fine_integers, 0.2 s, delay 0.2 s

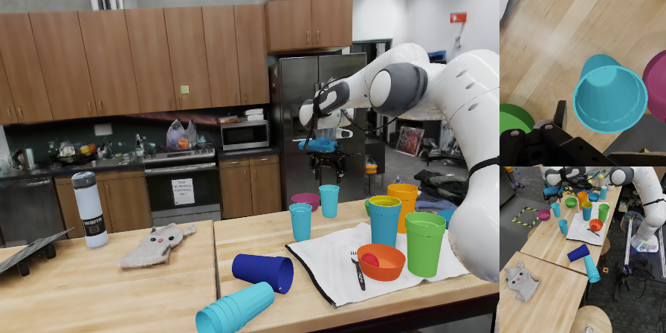R 746 -103 143, -1 0 -100, 87 50 -1, 88. Camera -207 435 493, 94 -23 -24, -26 -96 -9
74621,-10306,14271,-15634,-27121,44,8790

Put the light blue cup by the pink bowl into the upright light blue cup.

74663,-10432,12765,-15643,-27186,-6,8816
